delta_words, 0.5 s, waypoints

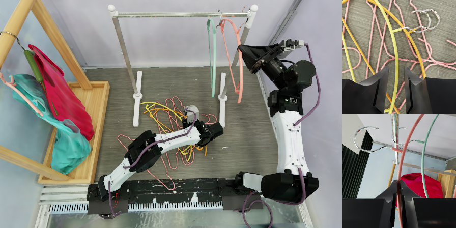R 238 447 475, -58 -20 79, 1 97 25, 7. L 93 884 379, -28 61 74, 94 1 34, 28. Camera 947, 1 89 46, 100 -1 0

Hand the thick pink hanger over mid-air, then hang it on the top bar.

R left 3 down 2 away 39 tipaway 1 close 7 L down 26 near 1 tipright 1 close 1
